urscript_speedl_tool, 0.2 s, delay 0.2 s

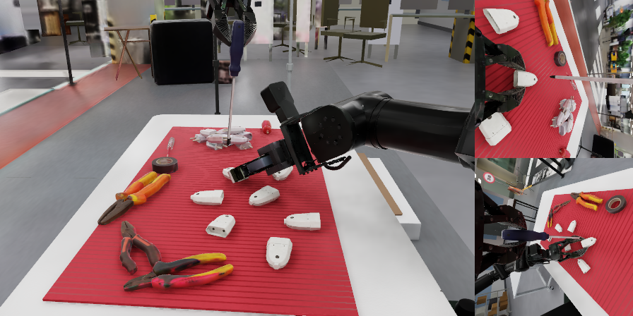R -1 96 897, 12 69 -71, 97 9 25, 25. L 3 376 876, -59 55 60, 71 0 70, 37. Camera 395, 0 36 93, 100 0 0

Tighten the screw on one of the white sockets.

speedl(in_tool([0.045, 0.006, 0.043, 0.00, 0.00, 0.00]), a=5) # right
rq_move(255) # right
speedl(in_tool([0.010, -0.021, 0.005, -0.73, 0.03, 0.49]), a=5) # left
rq_move(182) # left
